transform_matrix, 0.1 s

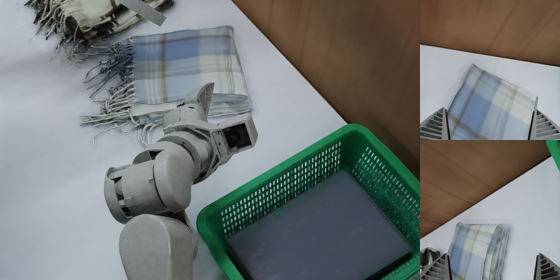R 482 -8 186, 60 45 -66, -12 -76 -63, 93. L 524 277 159, 60 -38 -71, -13 -92 38, 94. Camera 141 -482 1079, 29 43 -85, 82 -57 0
right matrix: 0.790 -0.120 0.601 0.482 -0.460 -0.763 0.453 -0.008 0.404 -0.635 -0.659 0.186; gripper: 0.093
left matrix: 0.790 -0.135 0.598 0.524 0.130 -0.917 -0.378 0.277 0.599 0.376 -0.707 0.159; gripper: 0.094

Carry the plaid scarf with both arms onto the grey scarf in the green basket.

right matrix: 0.801 -0.181 0.570 0.499 -0.488 -0.749 0.448 0.014 0.346 -0.638 -0.688 0.182; gripper: 0.086
left matrix: 0.836 -0.163 0.524 0.540 0.083 -0.906 -0.414 0.281 0.543 0.390 -0.744 0.153; gripper: 0.086
